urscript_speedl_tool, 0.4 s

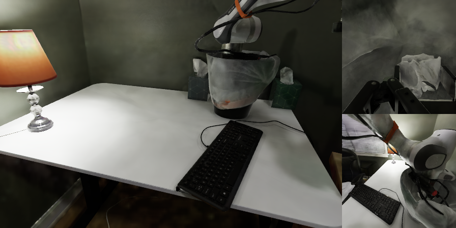R 265 311 934, 0 100 0, -93 0 -37, 60. Camera 420, 0 43 90, 100 -1 0

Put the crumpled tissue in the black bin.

speedl(in_tool([-0.004, -0.001, -0.001, 0.00, -0.02, -0.01]), a=5)
rq_move(183)
